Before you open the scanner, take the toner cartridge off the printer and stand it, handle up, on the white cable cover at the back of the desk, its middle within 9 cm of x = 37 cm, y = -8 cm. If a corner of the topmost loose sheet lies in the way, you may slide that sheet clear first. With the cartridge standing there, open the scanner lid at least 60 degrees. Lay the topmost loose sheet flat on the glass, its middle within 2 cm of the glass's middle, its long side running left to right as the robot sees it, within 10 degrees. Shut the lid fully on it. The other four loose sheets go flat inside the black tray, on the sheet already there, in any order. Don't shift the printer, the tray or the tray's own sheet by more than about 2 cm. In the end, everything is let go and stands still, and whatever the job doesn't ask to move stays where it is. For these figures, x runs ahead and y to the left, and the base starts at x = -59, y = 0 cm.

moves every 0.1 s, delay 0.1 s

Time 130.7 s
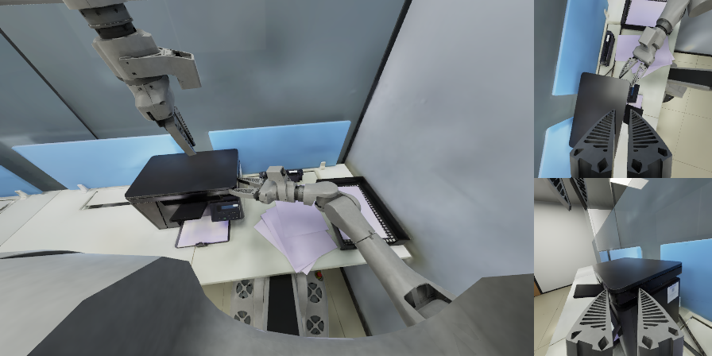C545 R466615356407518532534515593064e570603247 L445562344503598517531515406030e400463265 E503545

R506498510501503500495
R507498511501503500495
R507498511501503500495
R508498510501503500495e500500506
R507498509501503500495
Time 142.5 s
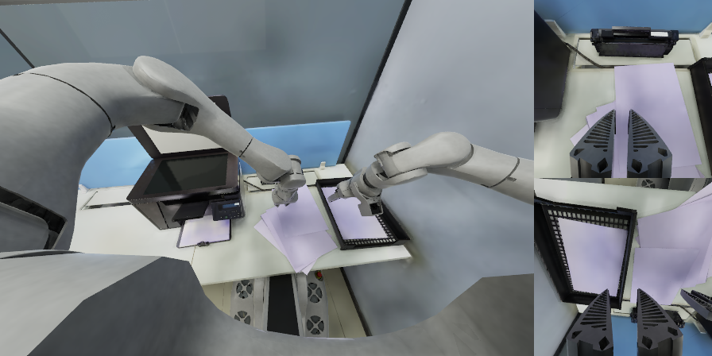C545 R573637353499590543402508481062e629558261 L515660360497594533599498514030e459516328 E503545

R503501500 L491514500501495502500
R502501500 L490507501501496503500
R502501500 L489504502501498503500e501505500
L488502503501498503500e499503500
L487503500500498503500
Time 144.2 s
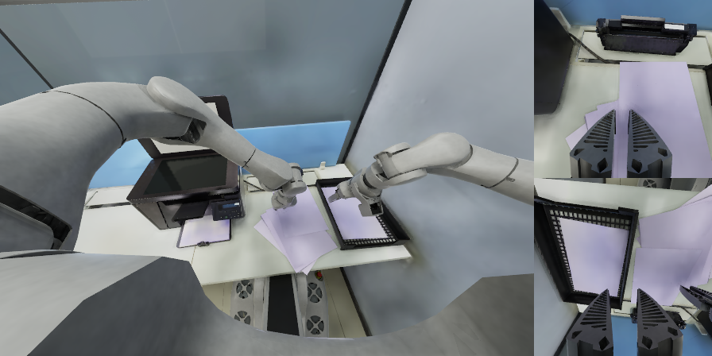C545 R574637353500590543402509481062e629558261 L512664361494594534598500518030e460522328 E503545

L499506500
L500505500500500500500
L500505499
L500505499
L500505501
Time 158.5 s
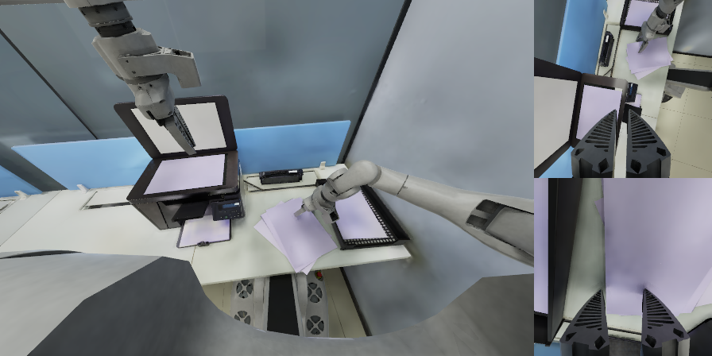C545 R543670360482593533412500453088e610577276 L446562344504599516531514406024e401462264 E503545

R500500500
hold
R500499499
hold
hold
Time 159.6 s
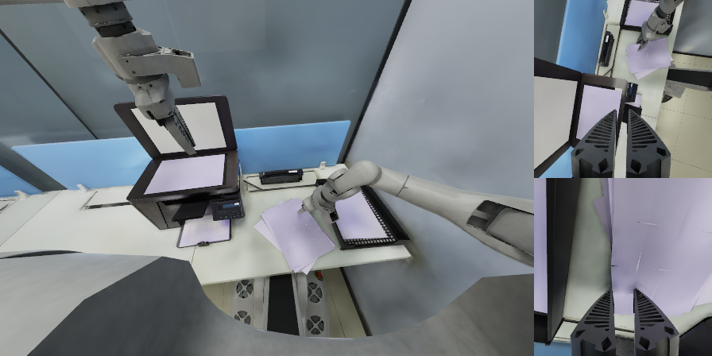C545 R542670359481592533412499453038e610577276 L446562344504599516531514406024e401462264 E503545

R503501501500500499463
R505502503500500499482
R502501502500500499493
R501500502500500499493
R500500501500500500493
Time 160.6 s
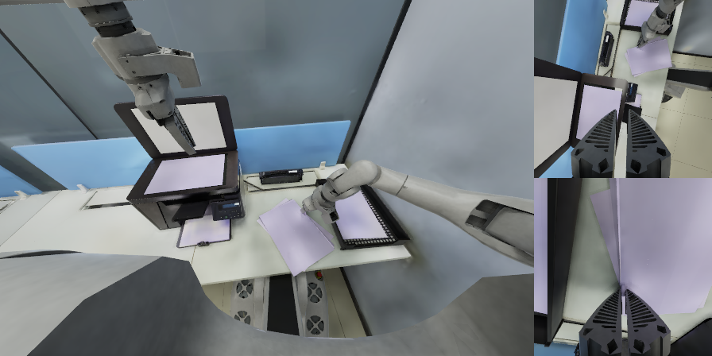C545 R542670359482593533412500453008e610577276 L446562344504599516531514406024e401462264 E503545

R500477504500506500493
R499468508501507500493
R500466508501508499493
R502462512501508499493
R502458515501509500493
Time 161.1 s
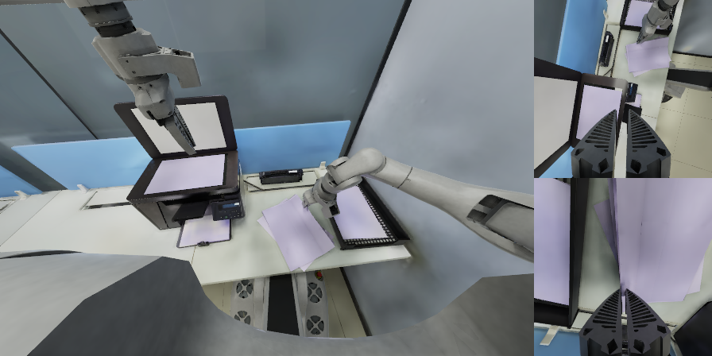C545 R544656362488593534406501465008e610574280 L446562344504599516531514406024e401462264 E503545

R505454518502509500493
R506452519502510499493
R508452519502510499493
R508453519502509499493e512463523
R517462517501508498493e519456519
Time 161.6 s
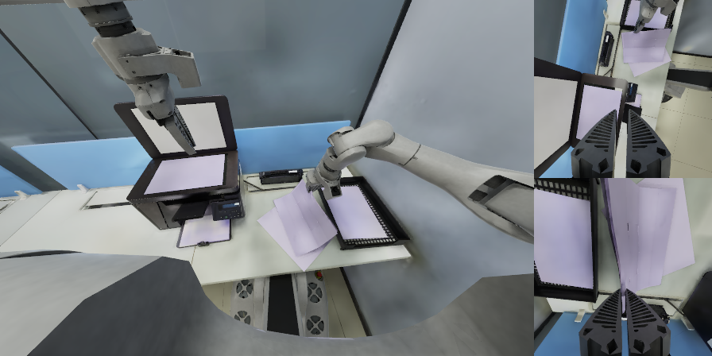C545 R547638367496593536402503479008e610568286 L446562344504599516531514406024e401462264 E503545

R531461524503508497493
R541476517502505495493
R550490511501503493493
R554499505500502493493e517479491
R554501505500502493493e517479491
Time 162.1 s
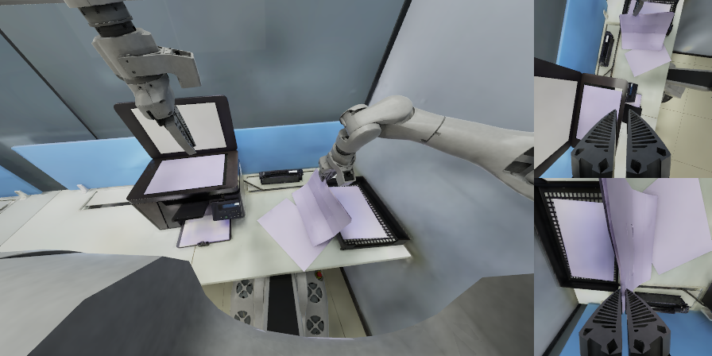C545 R567629373507593536402512488008e618554289 L446562344504599516531514406024e401462264 E503545

R556496511501502492493
R554500508500501492493
R552509505499501493493
R550514504499502493493
R548522501498502493493
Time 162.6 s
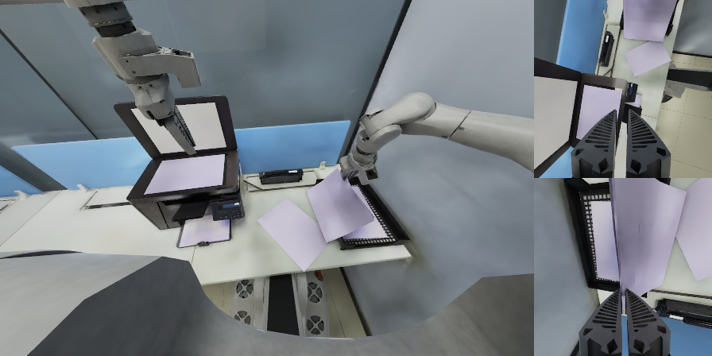C545 R592630377519591537403524491008e623549286 L446562344504599516531514406024e401462264 E503545

R546527500497501493493e501500498
R542529499496501493493e499502501
R539522505498501494493
R533526504497501494493
R530531499496501494493
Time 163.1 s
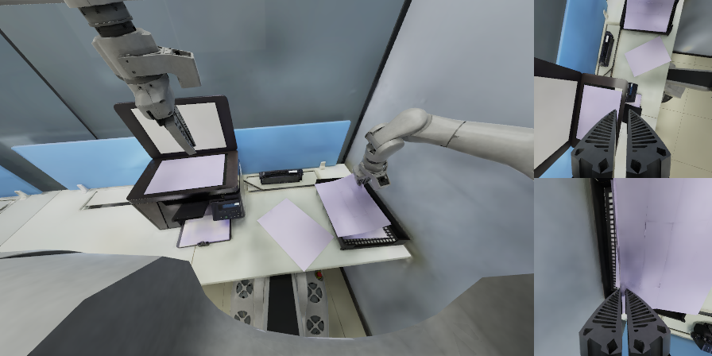C545 R614643379531589532407535492008e622551285 L446562344504599516531514406024e401462264 E503545

R524530500496501495493
R523530499495501496493
R517528499496501496493
R512526499498501496493
R505524500499500497493
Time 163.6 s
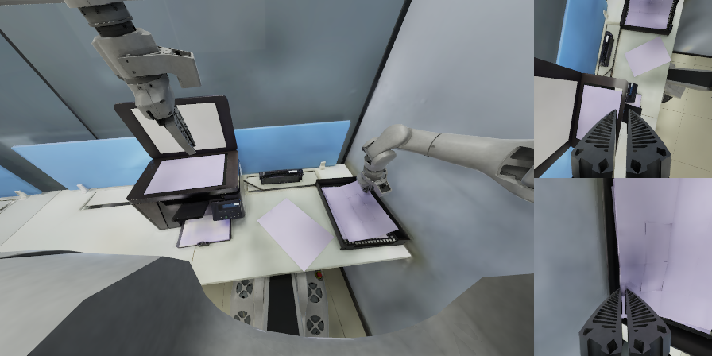C545 R627658379541588526410544492008e617556289 L446562344504599516531514406024e401462264 E503545

R502521500499500497493
R500516500
R499513500500500498493
R499509499
R499507499
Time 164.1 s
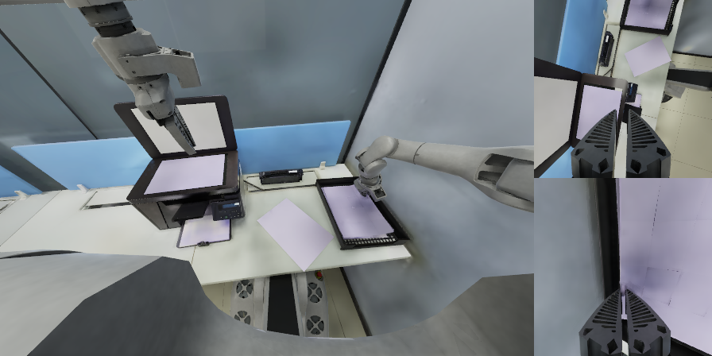C545 R629664379544586525412547492008e613559291 L446562344504599516531514406024e401462264 E503545

R500503500
R499502500
R499502500
R499502500
R499501499
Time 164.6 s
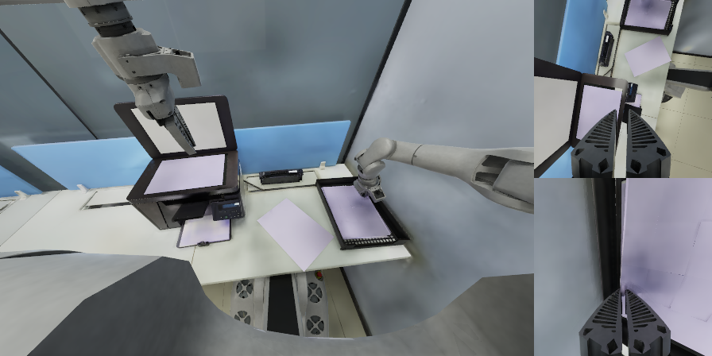C545 R629665379544586525412547492008e613560291 L446562344504599516531514406024e401462264 E503545

R499501499
hold
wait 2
R500500500500500500514
R500500500500500500505
hold
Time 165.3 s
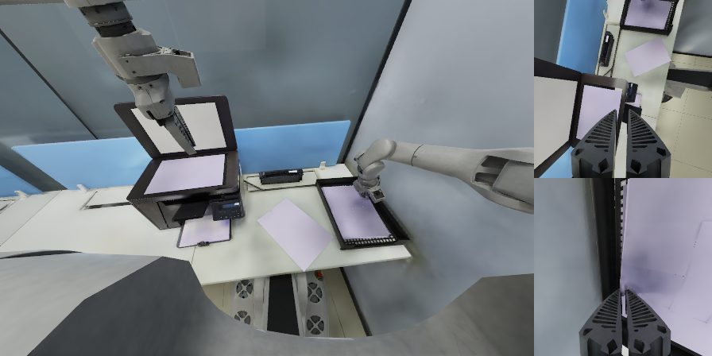C545 R628665379544586525412547492015e613560291 L446562344504599516531514406024e401462264 E503545

hold
hold
hold
hold
R500500500500500500512
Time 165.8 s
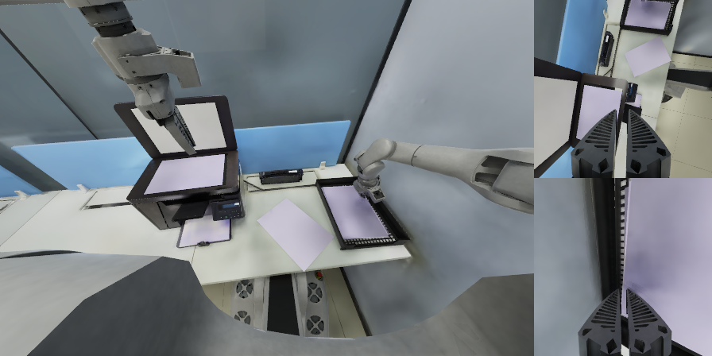C545 R628666379544586525412547492013e613560291 L446562344504599516531514406024e401462264 E503545

R500500500500500500512
R500500500500500500507
hold
hold
hold
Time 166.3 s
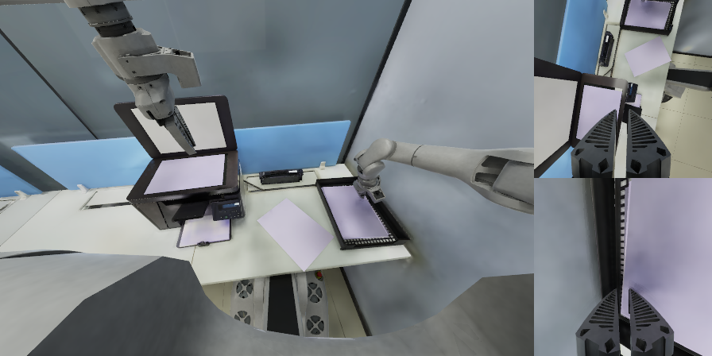C545 R628666379544586525412547492023e613560291 L446562344504599516531514406024e401462264 E503545

R494489497
R488477494
R481471493
R479469495501499502500
R466471500501498505500
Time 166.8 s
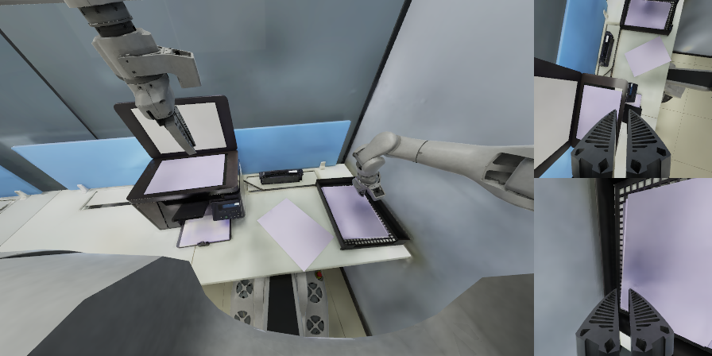C545 R622656376543586526412547492023e615557290 L446562344504599516531514406024e401462264 E503545

R457471503501497507500
R450472505501496508500
R451472505501496508500
R452477502501494508500
R452482499501492508500e506486502
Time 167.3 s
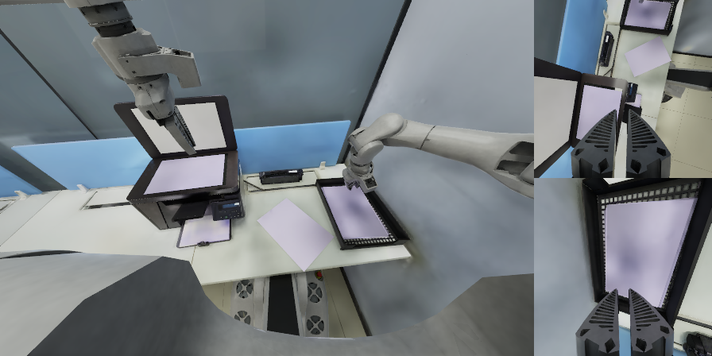C545 R601644377532591528408536488023e617554290 L446562344504599516531514406024e401462264 E503545

R457490492501490509500e510486496
R460491492501489510500
R466499485500487509500
R467504481500484509500
R468509475499483509505
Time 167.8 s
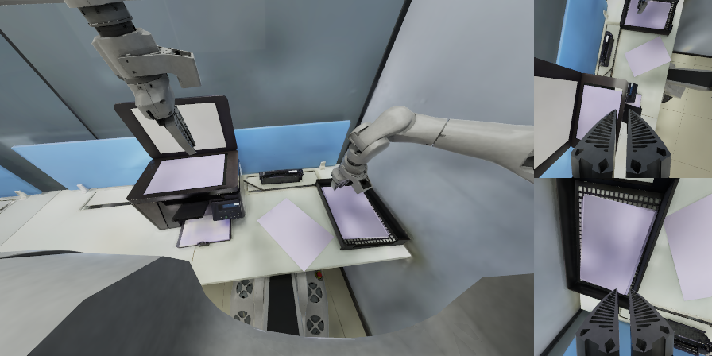C545 R579641372510594534407521469023e621550287 L446562344504599516531514406024e401462264 E503545

R469511473498484509505
R470512473498484509500
R470512474499484509500
R471515476499486508500
R471517480499489507500
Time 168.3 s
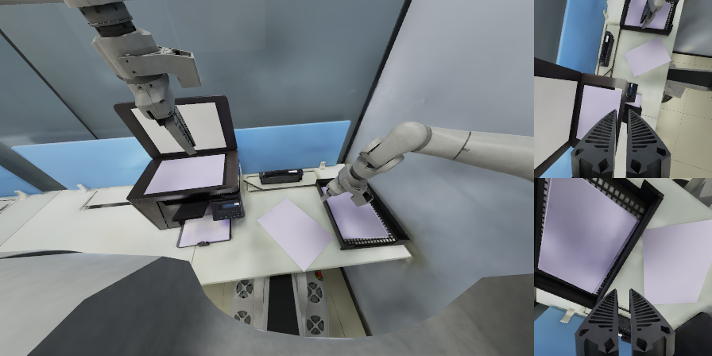C545 R563647360485594532418506443027e626551278 L446562344504599516531514406024e401462264 E503545

R473523485499492505500
R476528488499495503500
R478529492499497501500
R481527495
R486522498
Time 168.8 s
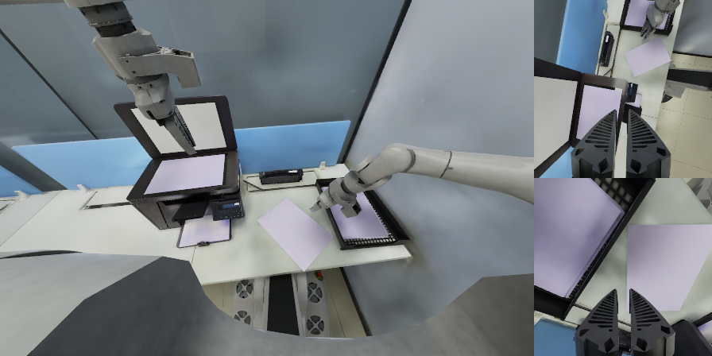C545 R550659355476593529425501434027e624556277 L446562344504599516531514406024e401462264 E503545

R489518498
R493513499
R495509499
R498505500
R500502500
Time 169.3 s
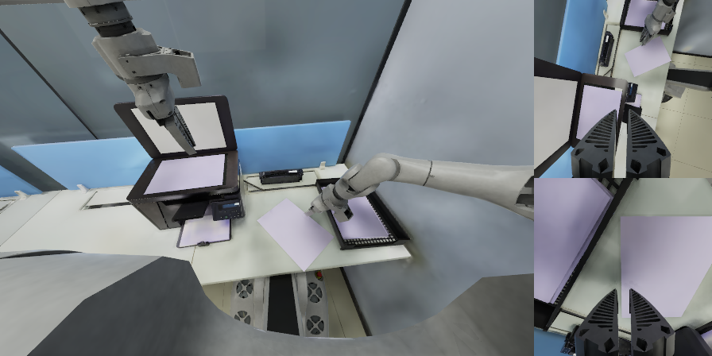C545 R547665354476593529425501434027e622560278 L446562344504599516531514406024e401462264 E503545

hold
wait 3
R500503500
R500505500
R499506500
R498505499
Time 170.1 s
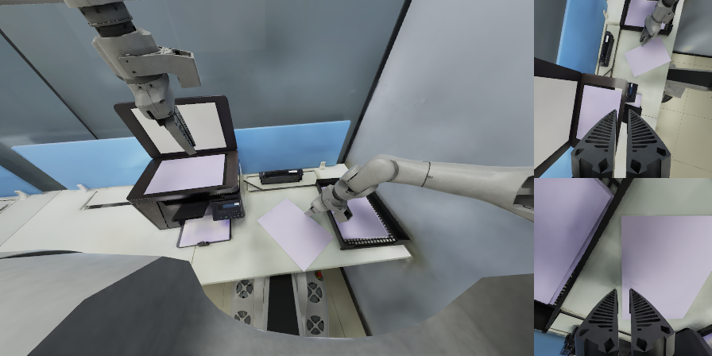C545 R547666355476593529425501434027e621560278 L446562344504599516531514406024e401462264 E503545

R498505499
R499505499500501501500
R498506499
R500505499
R500505499
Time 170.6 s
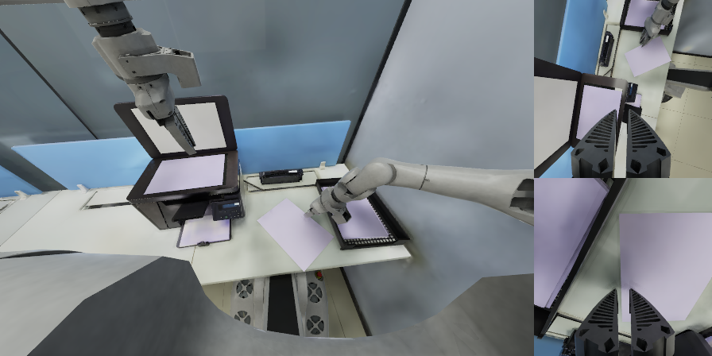C545 R547668355476592529424501435027e621562278 L446562344504599516531514406024e401462264 E503545

R499505499
R498504499
R498503499
R499503499
R499503499
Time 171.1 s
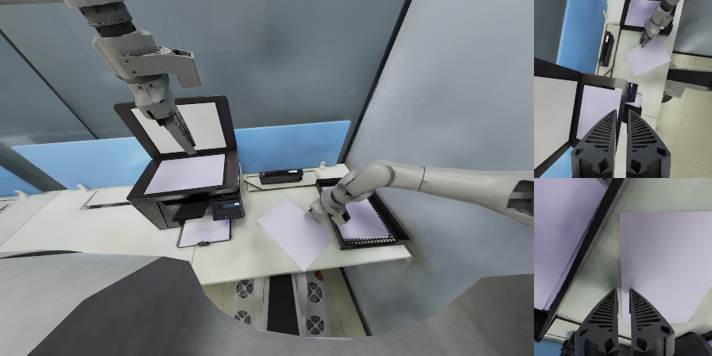C545 R547670355476592530424501435027e620562278 L446562344504599516531514406024e401462264 E503545

R499503499
R499504499
R500500500
hold
hold
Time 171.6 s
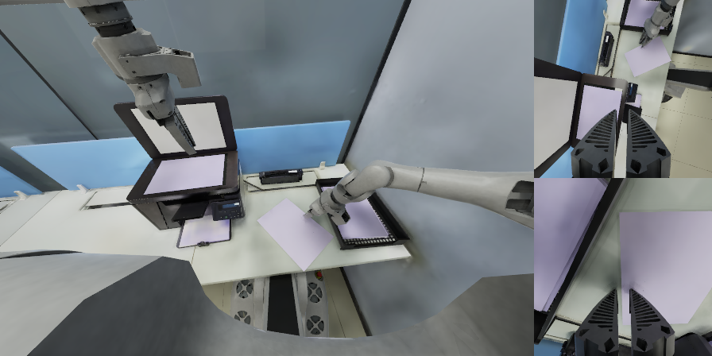C545 R547670355476592530424501435027e620562278 L446562344504599516531514406024e401462264 E503545

R500498500
R500497500
R500498499
hold
hold
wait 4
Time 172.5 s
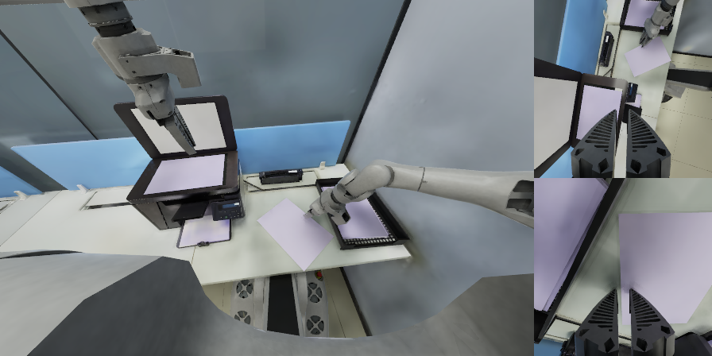C545 R547670355476592529424501435027e620562278 L446562344504599516531514406024e401462264 E503545

hold
R500500501500500500473
R500500501500500500473
R500500501500500500492
R500500500500500500494
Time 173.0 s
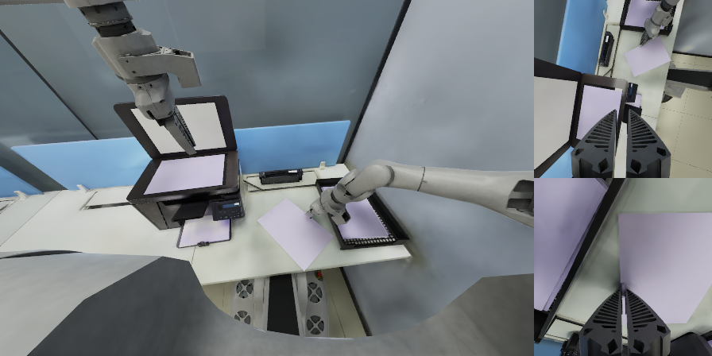C545 R547670355476593529424501435007e620562278 L446562344504599516531514406024e401462264 E503545

R500500500500500500494
R500500500500500500494
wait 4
R500489502500504500494
R500478504500509500494
R501471505500511500494
R502470505500511499494
